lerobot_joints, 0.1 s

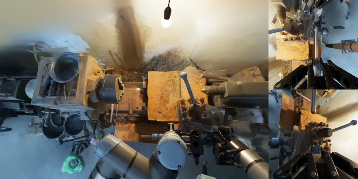R joints -111 -76 -114 -52 107 -106, 436 -474 333, 53 12 -84, 85 -5 52, 29. L joints -125 -108 -62 -97 83 59, 420 -252 384, -2 -13 -99, -100 9 0, 25. Camera 506 -167 1050, 24 11 -97, -7 -99 -13
{"right_j1.pos": -110.9, "right_j2.pos": -75.5, "right_j3.pos": -114.3, "right_j4.pos": -52.3, "right_j5.pos": 107.4, "right_j6.pos": -106.2, "right_grip.pos": 33, "left_j1.pos": -125.3, "left_j2.pos": -107.7, "left_j3.pos": -61.8, "left_j4.pos": -96.7, "left_j5.pos": 83.2, "left_j6.pos": 59.4, "left_grip.pos": 28}

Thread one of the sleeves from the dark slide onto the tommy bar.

{"right_j1.pos": -107.3, "right_j2.pos": -62.8, "right_j3.pos": -126.7, "right_j4.pos": -35.5, "right_j5.pos": 111.5, "right_j6.pos": -98.1, "right_grip.pos": 1, "left_j1.pos": -125.3, "left_j2.pos": -107.7, "left_j3.pos": -61.8, "left_j4.pos": -96.7, "left_j5.pos": 83.2, "left_j6.pos": 59.4, "left_grip.pos": 0}
